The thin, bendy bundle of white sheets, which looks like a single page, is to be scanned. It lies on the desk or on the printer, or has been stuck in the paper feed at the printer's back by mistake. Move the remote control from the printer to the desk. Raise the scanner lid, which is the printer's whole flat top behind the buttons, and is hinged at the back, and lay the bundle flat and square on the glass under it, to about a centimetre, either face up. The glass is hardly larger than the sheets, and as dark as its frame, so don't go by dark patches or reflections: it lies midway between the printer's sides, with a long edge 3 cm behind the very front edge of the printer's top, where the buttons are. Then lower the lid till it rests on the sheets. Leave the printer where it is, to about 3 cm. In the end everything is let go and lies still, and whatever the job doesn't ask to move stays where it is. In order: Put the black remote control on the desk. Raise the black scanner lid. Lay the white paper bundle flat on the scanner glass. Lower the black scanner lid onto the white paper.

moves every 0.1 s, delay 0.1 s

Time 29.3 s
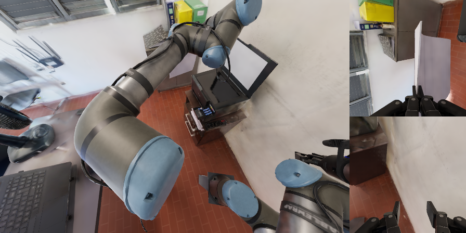C561 R636620263531586539595473484050 L518569403461560570522580444002

L576504515500508501498
L575504515500508500498
L568504513500508500498
L561503512500507500498
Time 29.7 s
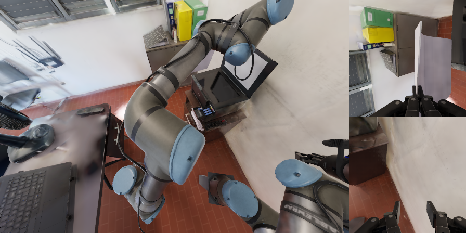C561 R636620263531586539595473484050 L545569409468559574516580443002

L542503508500505501498
L529503505
L511502502
L505501501
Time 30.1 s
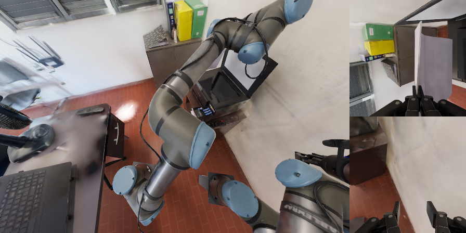C561 R636620263531586539595473484050 L560570412472559576512581442002

hold
hold
L501507498
L503514496
L506527492499500499498
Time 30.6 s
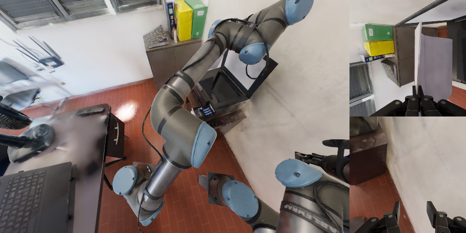C561 R635620263531586539595473484050 L561572412472559576512580442002

L508535490498500499498
L510543485497500499498
L511543482498500499498
L513542476498500498498
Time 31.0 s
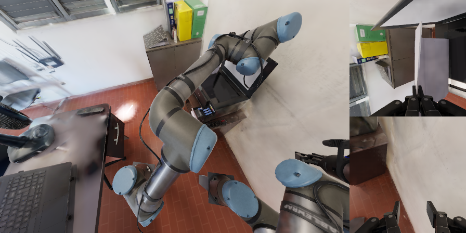C561 R635620263531586539595473484050 L564586408472561574512579440002

L513541472497500498498
L514540467497500498498
L514539466497500499498
L514538465
